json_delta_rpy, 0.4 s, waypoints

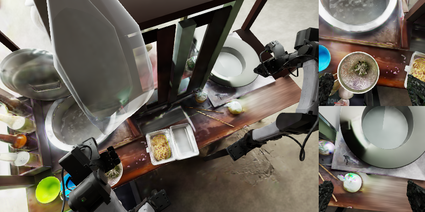R 275 -480 305, 48 -2 -88, 1 -100 3, 94. L 273 356 300, 45 -2 -89, 0 -100 2, 94. Camera 112 190 958, 33 -19 -92, -50 -87 0

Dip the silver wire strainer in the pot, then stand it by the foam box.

{"left": {"position": {"x": -19.0, "y": 16.9, "z": -2.6}, "rotation": {"roll": -1.8, "pitch": -6.1, "yaw": 2.5}, "grip": 0.93}}
